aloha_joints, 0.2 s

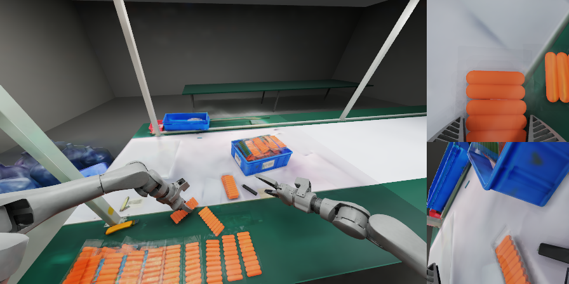R joints -85 -49 12 -112 109 -29 -4, 489 -224 159, 72 52 -45, -14 -53 -84, 119. L joints 18 69 59 -120 -67 59 5, 423 193 35, 23 -25 -94, -71 -70 1, 60. Base. Camera 54 24 733, 83 3 -56, 2 -100 -2
[0.322, 1.202, 1.021, -2.093, -1.177, 1.021, 0.094, 0.50, -1.476, -0.852, 0.208, -1.955, 1.903, -0.515, -0.062, 0.99, 0.000, 0.000, 0.000]

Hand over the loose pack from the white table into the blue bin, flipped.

[0.315, 1.214, 1.007, -2.114, -1.203, 1.038, 0.106, 0.45, -1.476, -0.852, 0.208, -1.955, 1.903, -0.515, -0.062, 0.99, 0.000, 0.000, 0.000]
